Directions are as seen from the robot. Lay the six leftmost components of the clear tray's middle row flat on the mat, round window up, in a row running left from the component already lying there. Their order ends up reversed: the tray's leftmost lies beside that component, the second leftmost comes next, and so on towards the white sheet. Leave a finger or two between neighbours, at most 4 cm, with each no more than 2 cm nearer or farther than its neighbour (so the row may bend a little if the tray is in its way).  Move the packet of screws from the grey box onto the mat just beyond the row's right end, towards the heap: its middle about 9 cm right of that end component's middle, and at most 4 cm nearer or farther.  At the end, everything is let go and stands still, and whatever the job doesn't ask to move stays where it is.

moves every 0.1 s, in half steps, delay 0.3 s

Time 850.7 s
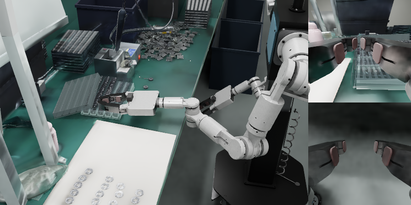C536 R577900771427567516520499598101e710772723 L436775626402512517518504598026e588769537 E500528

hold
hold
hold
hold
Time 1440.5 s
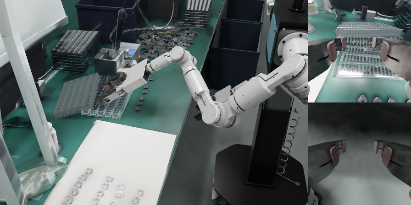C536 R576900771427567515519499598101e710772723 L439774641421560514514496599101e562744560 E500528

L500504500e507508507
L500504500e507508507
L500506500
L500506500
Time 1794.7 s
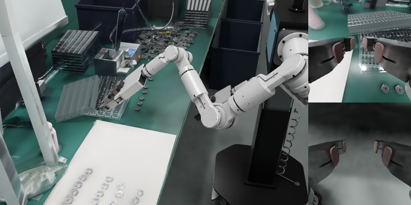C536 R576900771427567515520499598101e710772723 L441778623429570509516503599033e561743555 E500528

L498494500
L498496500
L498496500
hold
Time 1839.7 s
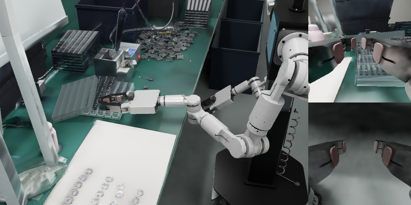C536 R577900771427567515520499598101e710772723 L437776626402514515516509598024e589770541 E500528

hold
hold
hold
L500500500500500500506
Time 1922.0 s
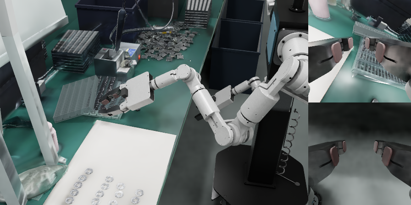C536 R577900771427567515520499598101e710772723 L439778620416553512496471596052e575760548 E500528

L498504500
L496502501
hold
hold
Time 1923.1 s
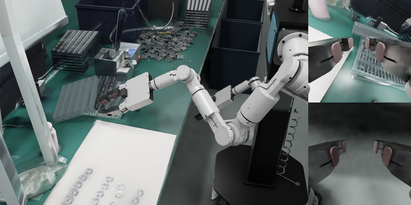C536 R577900771427567515520499598101e710772723 L438779620416552512496471596052e575760548 E500528

hold
hold
hold
hold
hold
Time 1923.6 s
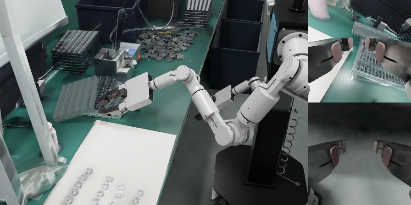C536 R577900771427567515520499598101e710772723 L438779620416552513496471595052e575760548 E500528

L498500498
L496500499
hold
L498500500
L498500500
L498502500
hold
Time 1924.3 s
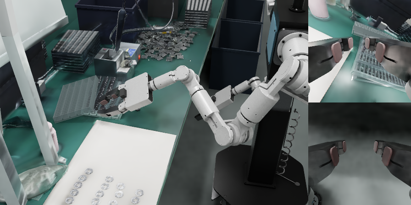C536 R577900771427567515520499598101e710772723 L438779620416552513496470595052e575760548 E500528

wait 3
L500496500
L500492500
L500488500
L500488500
L500490502
L502490502
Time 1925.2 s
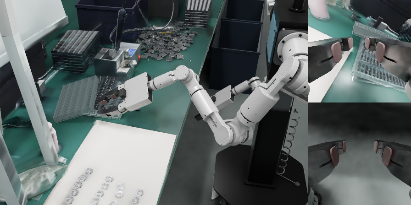C536 R577900771427567515520499598101e710772723 L437779619416553512496471596052e575760548 E500528

L504494501
L504496501
L504498499
L504498499
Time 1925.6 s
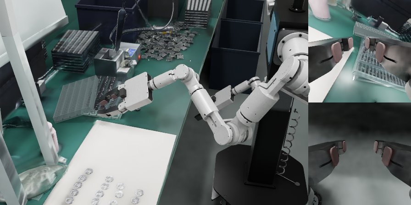C536 R577900771427567516520499598101e710772723 L438778619416553512495471596052e574759548 E500528

L504500501
L506500501
L506500499
hold
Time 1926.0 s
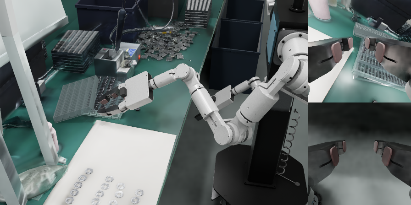C536 R577900771427567516520499598101e710772723 L438777619416553512495471596052e574759548 E500528

hold
hold
hold
hold
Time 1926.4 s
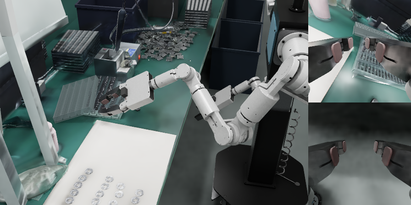C536 R577900771427567516520499598101e710772723 L439777619416553512495471596052e575760548 E500528

L504502501
L506502501
L504502499
L504502499
L504504499
L502504500
L500504500
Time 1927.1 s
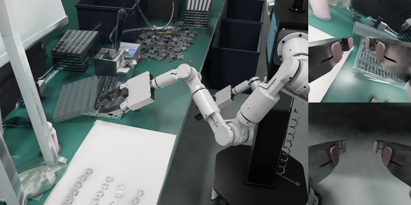C536 R577900771427567516520499598101e710772723 L440778619416553512495471596052e575760548 E500528

L498504500
L498506500
L496506501
L496504501
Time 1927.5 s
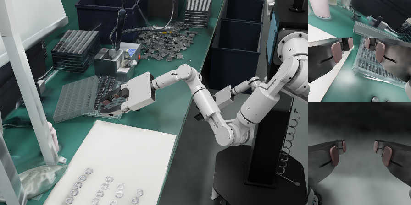C536 R577900771427567516520499598101e710772723 L441778619416553512496471596052e576761548 E500528

hold
L498502500
L498502498
L498502498
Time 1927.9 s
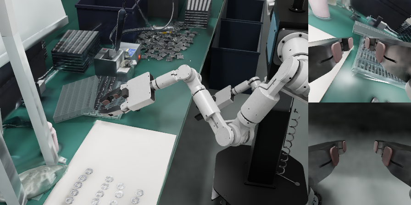C536 R577900771427567516520499598101e710772723 L440778620416553512496471596052e576761548 E500528

L496502501
L496502499
L496500499
hold
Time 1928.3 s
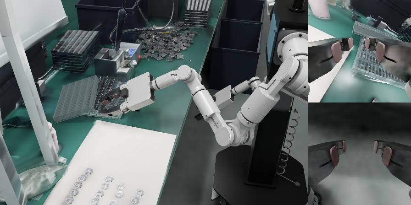C536 R577900771427567516520499598101e710772723 L440779620416552512496471596052e576761548 E500528

hold
hold
hold
L500500498
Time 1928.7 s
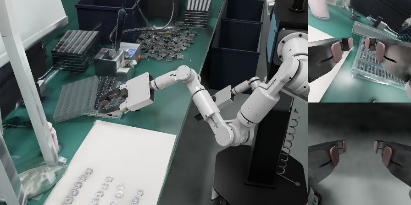C536 R577900771427567516520499598101e710772723 L439779620416552513496470595052e576761548 E500528

L498502498
L498502498
L498500498
L498500498
L498500498
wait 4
L500496500
L498494500
L498492500
L500490500
L500486500
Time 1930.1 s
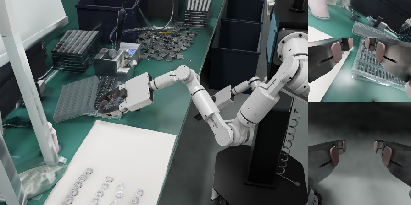C536 R577900771427567516520499598101e710772723 L438779620416553513496470595052e575760548 E500528

L500486500
L500484500
L500482500
L500480508492506510496
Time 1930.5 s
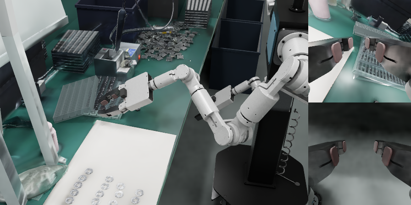C536 R577900771427567516520499598101e710772723 L438778619416553512495472596052e574759548 E500528

L497480515482512520500
L497484517480512522500
L498488513480512522500
L503494514482510522496
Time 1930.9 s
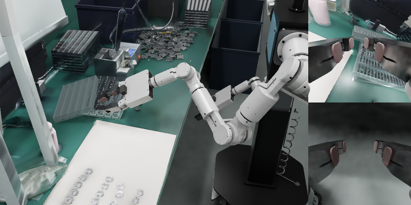C536 R577900771427567516520499598101e710772723 L437772620413547512501477597045e574760546 E500528

L504502509484506522500
L503502505489504515500
L505504505493502514500
L506504507493502518500e535526501
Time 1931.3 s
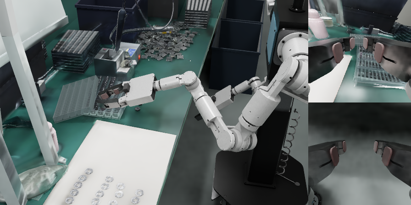C536 R577900771427567516520499598101e710772723 L437769623407533514512492599039e578763541 E500528

L506510509491502516500e538526505
L507516507494502509500
L505508503494502509496
L503504505493502514500
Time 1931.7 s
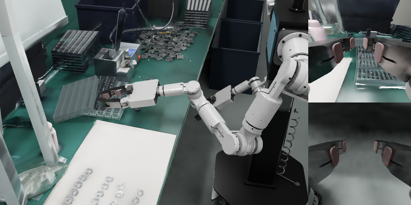C536 R577900771427567515520499598101e710772723 L439770625404523514514500599039e582766540 E500528

L503506505493502514500e524514499
L503508504494502511500e525514501
L502506502497502507500
L500506500
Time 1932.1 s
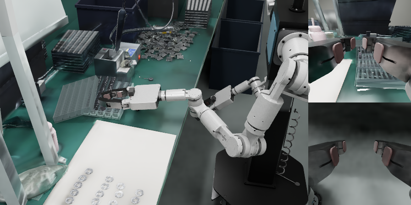C536 R577900771427567516520499598101e710772723 L439771626402513514515507599031e586768539 E500528

L500504500
L500506502498500502500e510506508
L500506502e512506510
L500508500
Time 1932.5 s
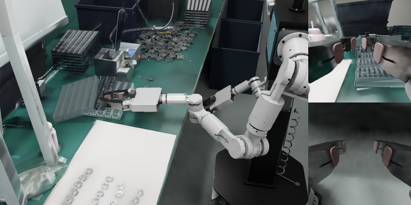C536 R577900771427567516520499598101e710772723 L439772627402511515516509598035e589770539 E500528

L498504502
L498504502
L500504502
L500506502
